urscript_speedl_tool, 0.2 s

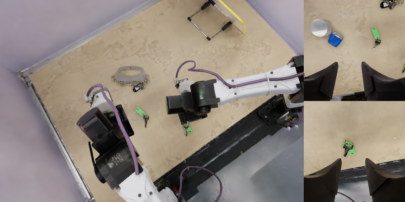R 152 745 113, 1 100 6, 95 -3 30, 46. L -116 613 66, -22 83 50, 91 -1 41, 46. Camera 809, 0 97 24, 100 0 0

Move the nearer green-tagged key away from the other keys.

speedl(in_tool([-0.004, -0.007, 0.004, 0.00, -0.02, 0.00]), a=5) # right
rq_move(124) # right
speedl(in_tool([0.000, 0.000, 0.000, 0.00, 0.00, 0.00]), a=5) # left
rq_move(125) # left
